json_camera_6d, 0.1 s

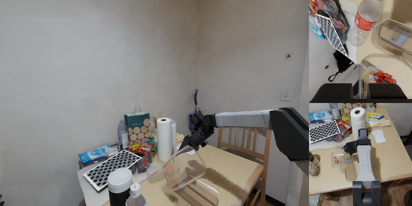R 108 239 578, -71 69 17, 55 68 -48, 1. Camera 525, -4 -99 -14
{"arm": {"position": [0.108, 0.239, 0.578], "rotation": [0.445, 0.250, 0.860, 0.548, 0.683, -0.483], "gripper": 0.001}}

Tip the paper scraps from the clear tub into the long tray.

{"arm": {"position": [0.118, 0.234, 0.582], "rotation": [0.368, 0.392, 0.843, 0.467, 0.706, -0.532], "gripper": 0.000}}
